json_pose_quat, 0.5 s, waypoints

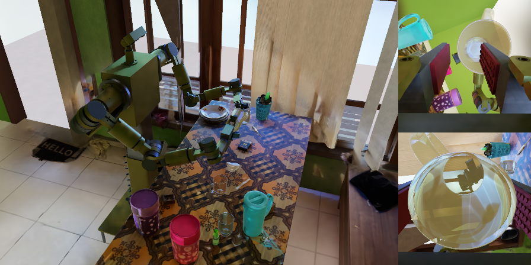R 566 9 368, 0 100 -7, -9 -7 -99, 73. L 561 150 332, 27 -95 13, -36 3 93, 32. Camera 909 -1476 1345, -28 78 -56, 94 34 0
{"right": {"position": [0.566, 0.009, 0.368], "rotation": [0.680, -0.732, 0.031, 0.031], "gripper": 0.073}, "left": {"position": [0.561, 0.150, 0.332], "rotation": [0.716, 0.658, -0.024, 0.233], "gripper": 0.032}}

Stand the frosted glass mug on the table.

{"right": {"position": [0.563, 0.025, 0.377], "rotation": [0.704, -0.709, 0.034, 0.038], "gripper": 0.062}, "left": {"position": [0.562, 0.150, 0.333], "rotation": [0.716, 0.658, -0.022, 0.233], "gripper": 0.031}}
